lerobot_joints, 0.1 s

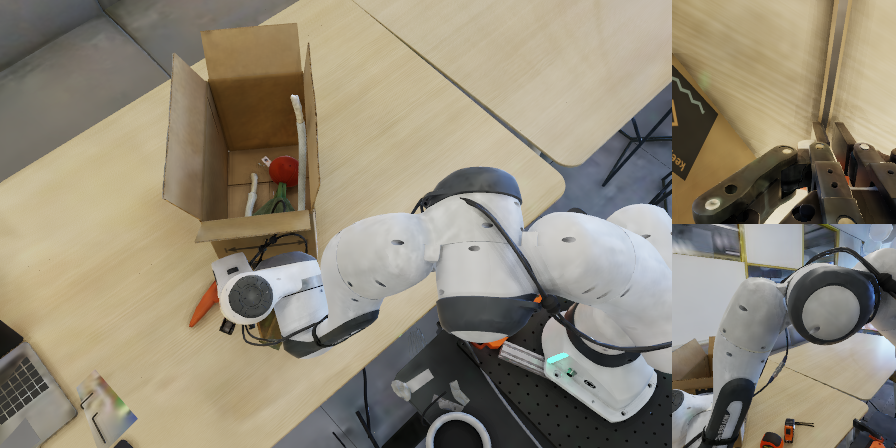R joints 56 49 -14 -103 -22 165 40, 526 465 20, 37 0 -93, -45 88 -18, 9. Camera 58 554 1228, 35 -28 -89, -64 -77 -1
{"j1.pos": 55.9, "j2.pos": 49.1, "j3.pos": -14.0, "j4.pos": -102.9, "j5.pos": -22.5, "j6.pos": 165.4, "j7.pos": 40.2, "grip.pos": 10}

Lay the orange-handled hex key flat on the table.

{"j1.pos": 56.1, "j2.pos": 48.9, "j3.pos": -14.4, "j4.pos": -103.2, "j5.pos": -22.4, "j6.pos": 165.9, "j7.pos": 40.5, "grip.pos": 0}
